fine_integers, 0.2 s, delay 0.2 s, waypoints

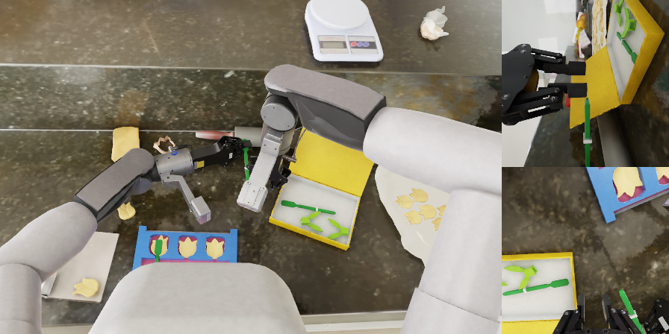R 459 -118 98, 3 -1 -100, 45 89 0, 22. L 572 -87 86, 31 -95 0, -1 0 -100, 2. Camera -7 11 846, 56 -11 -82, -6 -99 9
45928,-11765,9832,7194,30299,-22,2186,57215,-8662,8566,-3335,20550,-20522,155

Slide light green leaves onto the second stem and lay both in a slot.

44774,-14198,8832,11751,28930,37,2276,57189,-8620,8523,-3329,20541,-20519,0
